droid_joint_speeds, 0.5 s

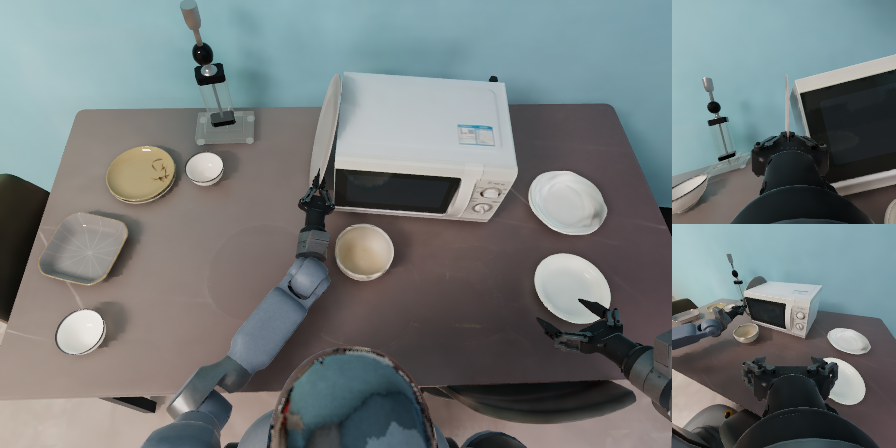R joints -129 51 108 121 51 -35 -51, 294 -454 254, 73 31 -60, 37 -93 -4, 103. L joints 37 -80 10 -78 -7 2 -31, 709 26 155, 99 -9 7, -8 -97 -24, 4. Camera 15 19 1121, 48 -3 -87, -2 -100 2

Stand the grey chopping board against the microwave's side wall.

[0.00, 0.00, 0.00, 0.00, 0.00, 0.00, 0.00, 0.00, -0.04, 0.03, 0.07, 0.01, -0.06, -0.01, -0.05, 1.00]
